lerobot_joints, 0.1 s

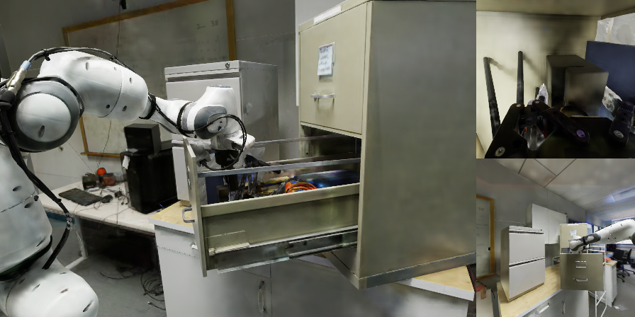R joints -1 -9 -6 -119 5 119 35, 548 -49 244, 17 7 -98, 68 71 17, 82. Camera -181 -571 569, 81 54 -23, 54 -84 -6
{"j1.pos": -1.3, "j2.pos": -8.9, "j3.pos": -5.6, "j4.pos": -119.3, "j5.pos": 4.7, "j6.pos": 119.0, "j7.pos": 35.0, "grip.pos": 99}

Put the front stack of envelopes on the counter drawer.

{"j1.pos": -1.7, "j2.pos": -10.1, "j3.pos": -6.0, "j4.pos": -121.2, "j5.pos": 4.2, "j6.pos": 120.4, "j7.pos": 33.7, "grip.pos": 100}
